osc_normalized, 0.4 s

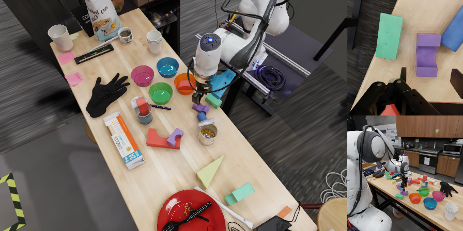R 468 72 90, 0 2 -100, 97 23 0, 63. Camera 922 392 962, -30 -34 -89, -74 67 -1

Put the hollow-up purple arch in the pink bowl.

[0.000, 0.003, -0.004, 0.000, 0.000, 0.000, -0.43]
